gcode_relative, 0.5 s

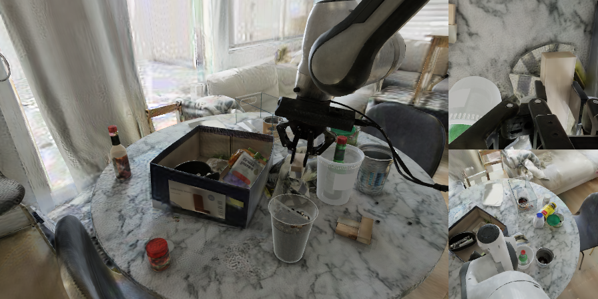R 486 16 146, 11 2 -99, 87 49 10, 26. Camera 120 519 491, 71 -53 -46, -62 -79 -3

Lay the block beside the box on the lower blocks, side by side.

G91 G1 X-63.1 Y-2.0 Z-35.6 A-0.1 B-0.3 C-4.6 S0.3
